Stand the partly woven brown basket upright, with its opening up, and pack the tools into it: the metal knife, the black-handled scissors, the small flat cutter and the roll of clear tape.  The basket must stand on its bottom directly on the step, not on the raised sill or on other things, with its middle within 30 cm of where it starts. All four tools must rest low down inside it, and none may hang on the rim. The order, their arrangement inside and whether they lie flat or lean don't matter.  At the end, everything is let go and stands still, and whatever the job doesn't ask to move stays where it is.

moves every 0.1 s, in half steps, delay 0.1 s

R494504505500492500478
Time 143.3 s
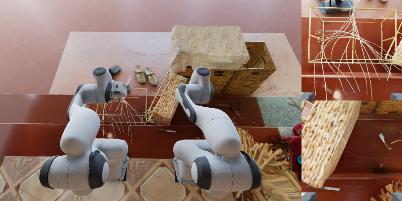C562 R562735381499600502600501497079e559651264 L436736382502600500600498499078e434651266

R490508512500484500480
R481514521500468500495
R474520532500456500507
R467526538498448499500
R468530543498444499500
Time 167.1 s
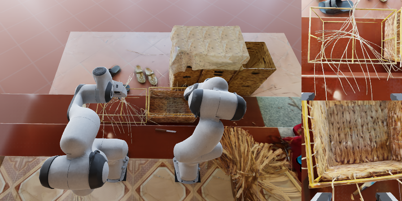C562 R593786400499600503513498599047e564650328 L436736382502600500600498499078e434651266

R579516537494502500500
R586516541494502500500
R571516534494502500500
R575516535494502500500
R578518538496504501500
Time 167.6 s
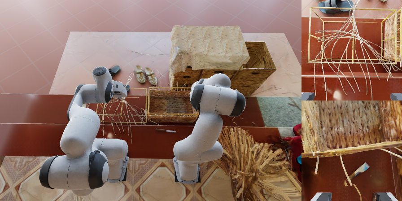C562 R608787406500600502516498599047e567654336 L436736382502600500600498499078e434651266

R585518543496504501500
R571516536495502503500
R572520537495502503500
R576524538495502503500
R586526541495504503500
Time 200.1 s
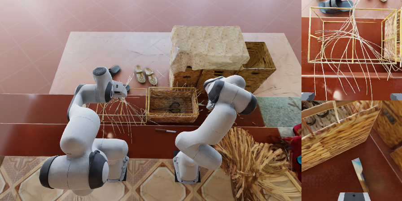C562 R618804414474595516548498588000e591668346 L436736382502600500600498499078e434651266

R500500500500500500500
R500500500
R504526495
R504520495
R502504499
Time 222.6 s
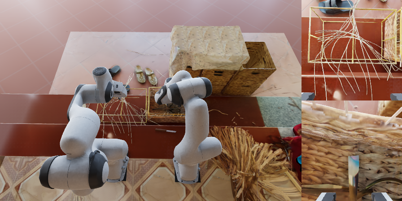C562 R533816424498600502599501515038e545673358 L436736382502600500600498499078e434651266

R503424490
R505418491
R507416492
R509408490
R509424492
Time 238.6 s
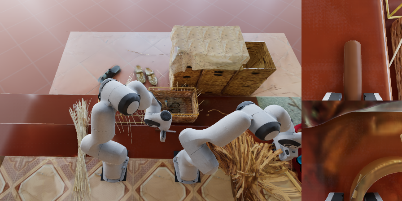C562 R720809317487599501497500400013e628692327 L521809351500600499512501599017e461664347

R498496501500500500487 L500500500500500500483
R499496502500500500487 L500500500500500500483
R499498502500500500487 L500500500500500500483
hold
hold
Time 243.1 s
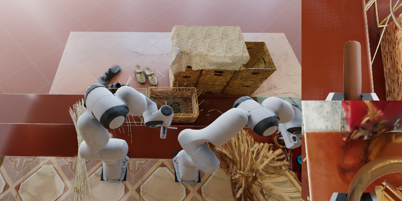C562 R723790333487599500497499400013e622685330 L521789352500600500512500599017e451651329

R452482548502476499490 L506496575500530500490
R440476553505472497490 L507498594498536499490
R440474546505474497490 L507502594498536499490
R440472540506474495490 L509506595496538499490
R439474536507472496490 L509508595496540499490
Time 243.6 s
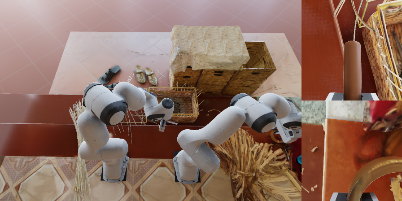C562 R718788342486599498508499400013e618682333 L522786364499600501529499596017e449652333

R442476532507474496490 L511508589496538499490
R439476536507474496490 L509508593497540497490
R436478539507472496490 L510510597497542497490
R438478538507474496490 L509510593497540497490e490536562
R436480539507474496490 L511510595496540499490e491540562
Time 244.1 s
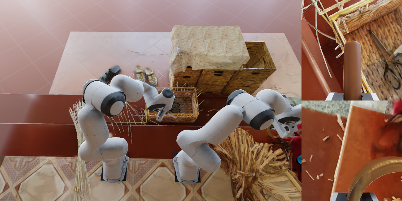C562 R709784350487599497523500403013e612676335 L523785383500600501553500585017e446657343

R434480538507472496490 L510510597496540499490
R435482535507474496490 L512510590498538499490
R431482535507472496490 L514514592498542499490
R426482536507472496490 L512520598498544499490
R432484530506474495490 L510524585498538499490
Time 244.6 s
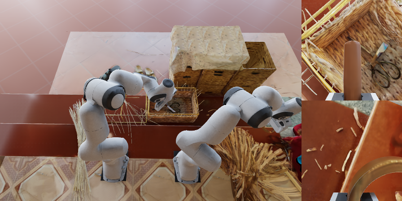C562 R701783357487599496534501406013e607671335 L524784397499600500570500572017e444662350

R428484530507474496490 L507548580499532498490
R426486532508472494490 L505570573499528498490
R432486525507474496490 L505574560498524499490
R432488523507474496490 L506592542498516499490e522568559
R435488522507474496490 L509604526500510500490e530568553
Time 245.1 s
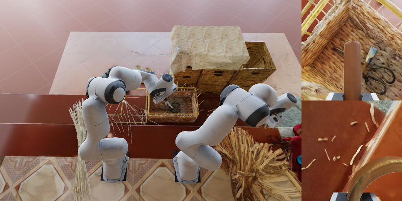C562 R690781364488599496547502412013e601666335 L524791410500600499581501559017e444671360

R432488523507474496490 L509612517502508501490
R445488517507478496490 L511590512502506499490
R442490518507478496490 L509592511
R440490517507478496490 L507596512
R435492520507476496490 L504606514
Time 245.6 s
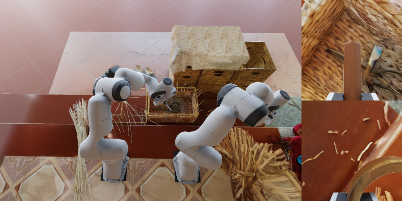C562 R683781368489599495556502417013e596663334 L525806411498600497583503555017e449680367

R445492515506480495490 L505590510
R438490517506478494490 L508596509
R433490519508476494490 L508600509
R432492519507476496490 L507596511505500497490
R419492525507472496490 L508592509e535564521
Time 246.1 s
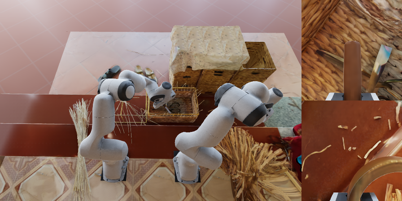C562 R675781372490599495563502423013e593660333 L525820411498600497583503555017e452689371

R412492528507468496490 L508588509505498497490e535562517
R403492531507466496490 L506582508505498497490
R398492532510466495490 L506578506505500497490
R398490532510464495490 L505560506506500495490
R399490530510464495490 L505542506506500495490
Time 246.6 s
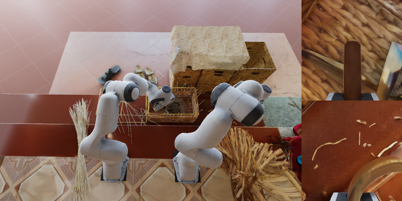C562 R660782380492600495576503435013e587657331 L525833411498600497583503555017e456697373

R399490530509464497490 L502528507505498497523
R399490528509464497490 L502520507505498497523
R401490528507464496490 L501516504505500497522
R401490528508464494490 L499518502
R403490529510464495490 L500490500
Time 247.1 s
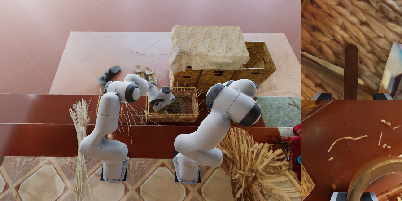C562 R645782386493600495586503449013e582654329 L526834412499600498583502556041e457699374

R401490528509464497490 L500460500
R411490523509468497490 L500428500
R421490520507470496490 L498400499
R430490516507472496490 L490384493
R433492515507474496490 L481376486
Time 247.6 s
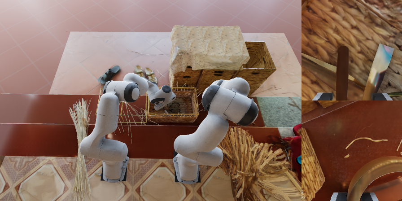C562 R629782393494600495594503465013e577652328 L529827414502600501583498556039e456695372

R435492516509474497490 L475376480494500505500e470396453
R433492515509474497490 L473378477494502505500e472396448
R450492508507478496490 L472410475494504506500
R450490508507478496490 L470410474494504506500
R447490511507478496490 L470408474494504506500
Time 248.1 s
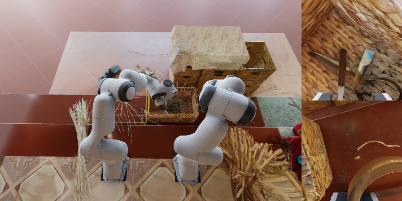C562 R620782397496600495597503475013e574651328 L529809415502600502582497558039e452683367

R439492515509476499490 L470398474494506505500
R451492510509480499490 L470418476494506505500
R447492511507480498490 L454418473494506505500
R444492512507478498490 L439420467494506505500
R435492516509476497490 L429414464494504505500
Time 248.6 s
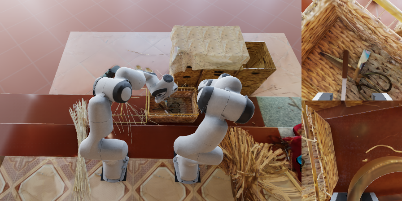C562 R612782401496600495599503484013e572651329 L527795415502600501582497557039e448673361

R420492522509474497490 L412420461494504505500
R408492526509474497490 L400428457496506505500
R403492529507472498490 L391438452496506507500
R425490519507480498490 L409456456496506507500
R427492522507480496490 L410460454496506505500
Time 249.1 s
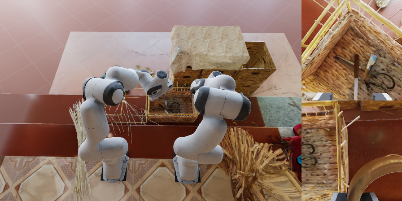C562 R599782407497600496600503497013e569651329 L516784413502600501582498558039e441664353

R426492523507480496490 L410462454496506505500e487436412
R413492530507480496490 L401460453499506504500e490434401
R425492525507484498490 L416466460
R424494529507482498490 L412464459
R423494533507482498490 L409464456
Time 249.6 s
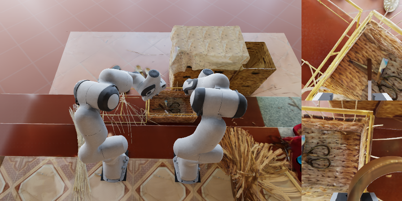C562 R584782412498600497600503509013e565651331 L502778409502600499582499557039e438656342

R415496539507480496490 L399462455
R429500533507484498490 L412470459
R429514535507482498490 L406470459502504507500
R429528535507480498490 L405468456500504506500
R423540539505478497490 L397466454501504504500
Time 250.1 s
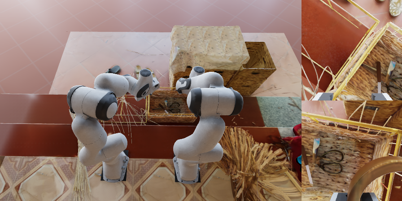C562 R571782418499600498598502519013e562652333 L490773406503600498582498557039e439649329

R438534531505482497490 L412474461502504507500
R454554526505488497490 L408474457503504509500
R471572520506494500490 L407472455501504509500
R478590516506496500490 L397468454500504508500
R483576514 L410474460500504508500
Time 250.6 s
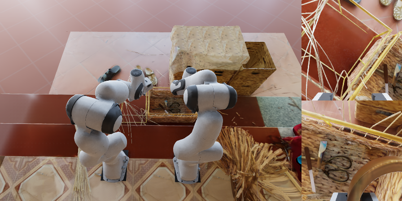C562 R563792421499600499597501526013e561657341 L477768403504600499582497557039e444646316

R484580512 L433482465500504508500
R486582512 L462490467500504508500
R486590510 L478498468498504506500
R489574509 L484500470497504503500
R489578509 L483502472
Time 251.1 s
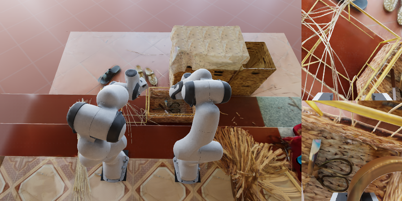C562 R563807421500600498596501526013e561666352 L471765402501600501582498557039e448645308

R488582511 L481502473
R488586511 L484502478
R488574511 L488500486
R488568511 L494498492
R490558512
